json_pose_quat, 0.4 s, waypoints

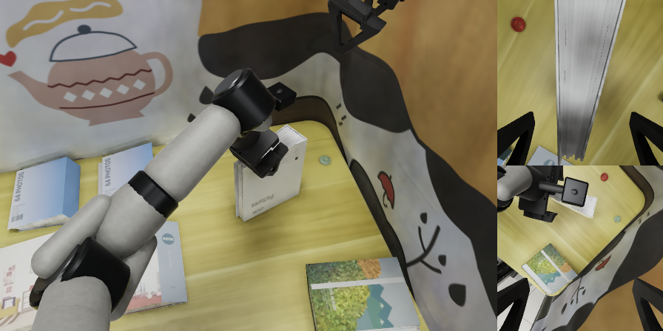R 479 -176 464, 17 17 -97, 70 -72 0, 89. L 516 -53 188, 17 -28 -94, -85 -53 0, 82. Camera 31 66 791, 61 -13 -78, -21 -98 0
{"right": {"position": [0.479, -0.176, 0.464], "rotation": [0.045, -0.920, -0.373, -0.112], "gripper": 0.089}, "left": {"position": [0.516, -0.053, 0.188], "rotation": [0.083, 0.861, -0.480, 0.147], "gripper": 0.082}}

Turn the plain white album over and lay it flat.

{"right": {"position": [0.479, -0.175, 0.464], "rotation": [0.044, -0.919, -0.374, -0.113], "gripper": 0.090}, "left": {"position": [0.522, -0.057, 0.176], "rotation": [0.082, 0.862, -0.478, 0.149], "gripper": 0.081}}
